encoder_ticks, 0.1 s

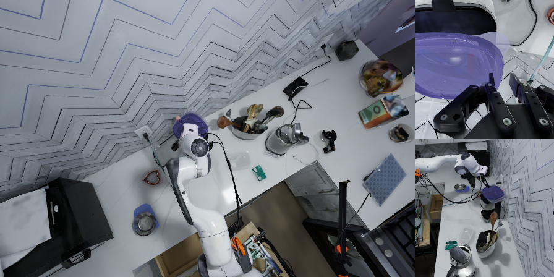R joints -2 25 -21 -66 25 116 -31, 771 -186 317, 49 6 -87, -9 100 1, 31. Camera 426 -112 1348, 24 -18 -95, -60 -80 0
2022,2329,1807,1301,2333,3371,1695,31

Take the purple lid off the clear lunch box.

2020,2346,1806,1316,2333,3384,1701,31
